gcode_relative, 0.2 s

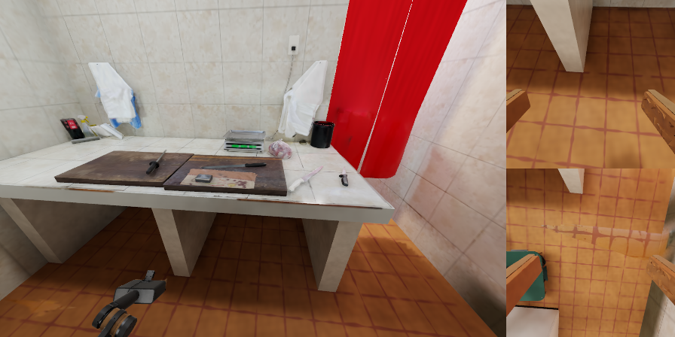R 394 -696 190, 21 -1 -98, -1 -100 1, 72. L 537 425 -298, 73 1 -68, -1 -100 -3, 72. Base. Head 0 26. Camera 94 -2 486, 89 0 -45, 0 -100 0

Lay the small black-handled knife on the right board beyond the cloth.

M100 (base) 9.6 0.8 0.7
